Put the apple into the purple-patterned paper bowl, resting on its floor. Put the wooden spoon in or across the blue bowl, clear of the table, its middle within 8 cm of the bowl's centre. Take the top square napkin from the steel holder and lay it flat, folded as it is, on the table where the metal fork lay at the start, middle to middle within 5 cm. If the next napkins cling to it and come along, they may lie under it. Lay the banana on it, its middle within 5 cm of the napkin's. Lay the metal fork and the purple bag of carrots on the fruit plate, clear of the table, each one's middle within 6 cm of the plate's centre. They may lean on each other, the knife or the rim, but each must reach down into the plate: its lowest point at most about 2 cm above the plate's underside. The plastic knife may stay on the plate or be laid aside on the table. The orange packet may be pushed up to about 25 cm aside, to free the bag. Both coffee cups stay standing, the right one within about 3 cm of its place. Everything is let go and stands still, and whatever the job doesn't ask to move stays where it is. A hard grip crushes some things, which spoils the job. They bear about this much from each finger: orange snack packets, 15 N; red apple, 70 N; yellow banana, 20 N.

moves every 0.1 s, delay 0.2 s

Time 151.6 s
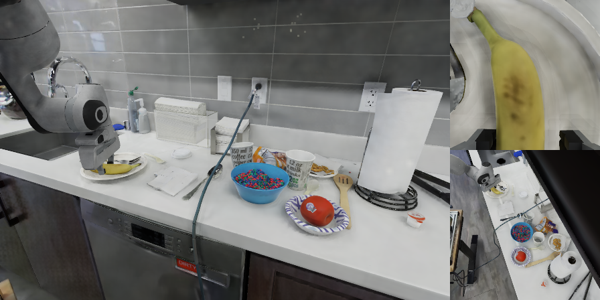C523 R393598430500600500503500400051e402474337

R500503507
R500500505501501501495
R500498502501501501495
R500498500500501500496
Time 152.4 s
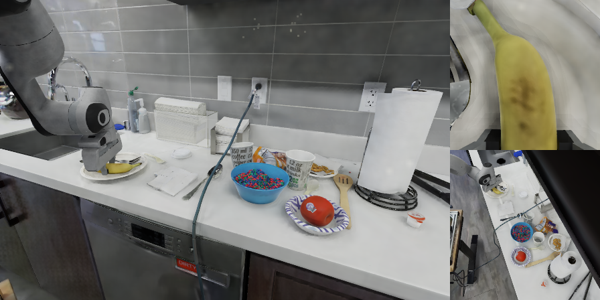C523 R394600432500600501502501400038e402477339

R499498498
R499499498
R499498498
R499498498
R499498498
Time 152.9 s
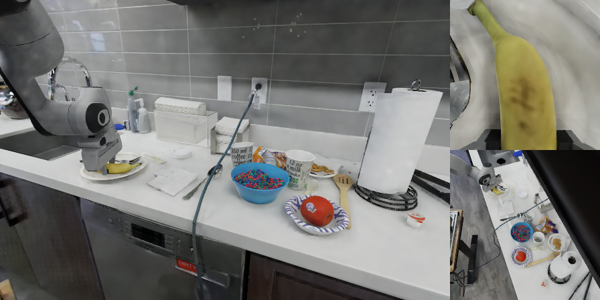C523 R394600432500600501502501400038e401477339

R499498498
R500498498500500501495
R500499498500500501495
R500499498
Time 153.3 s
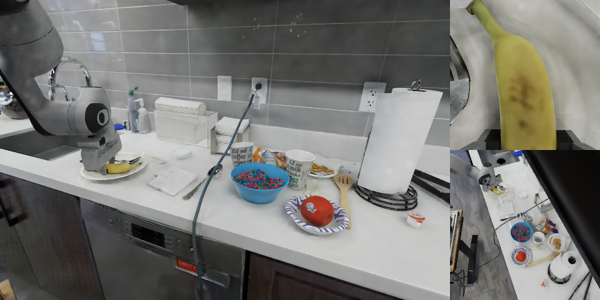C523 R393600432500600500502500400038e401476339

R501499498
R501499498
R501499498
hold
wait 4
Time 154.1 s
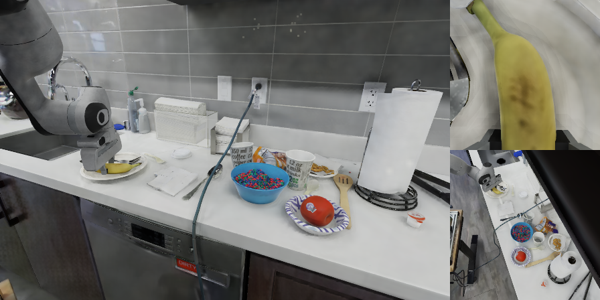C523 R393599432500600500501500400034e401476339

hold
hold
hold
hold
